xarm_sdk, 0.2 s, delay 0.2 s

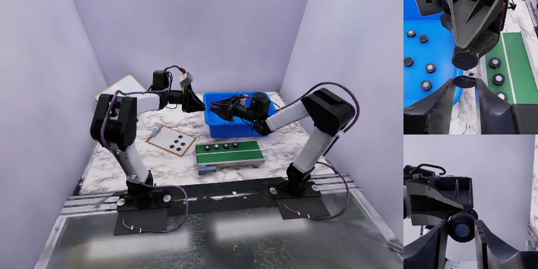R 300 -2 233, 57 82 6, -2 9 -100, 28. L 296 53 242, -2 -100 -10, -100 1 1, 22. Camera -386 112 710, 73 -6 -68, -8 -100 0
right.set_servo_cartesian([300.3, -1.8, 232.8, -86.6, 3.8, -34.4])
right.set_gripper_position(268)
left.set_servo_cartesian([295.6, 53.3, 241.9, 172.8, -84.4, -83.6])
left.set_gripper_position(210)

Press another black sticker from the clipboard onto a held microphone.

right.set_gripper_position(141)
left.set_servo_cartesian([295.2, 47.4, 244.2, 172.9, -84.4, -83.6])
left.set_gripper_position(113)
